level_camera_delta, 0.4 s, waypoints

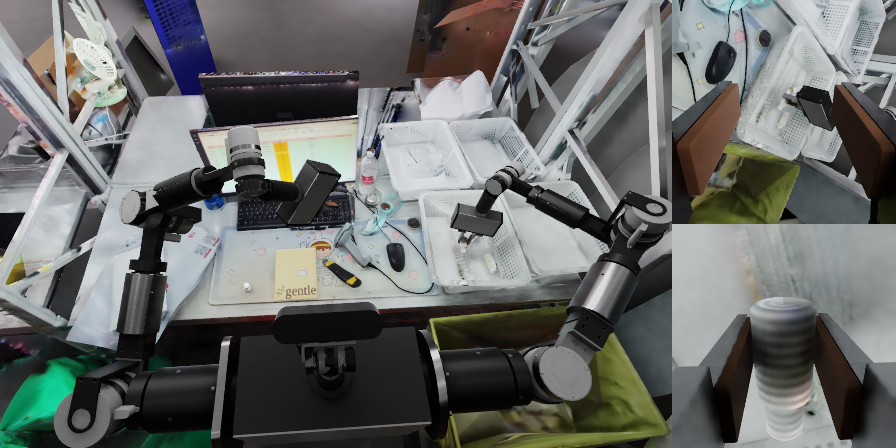R 454 1094 661, -2 100 -3, 97 1 -26, 23. L 6 703 550, 54 70 47, 52 -72 46, 40. Camera 1172, 0 83 56, 100 0 0

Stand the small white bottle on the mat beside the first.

R391406481480517512477 L500500500500500500499
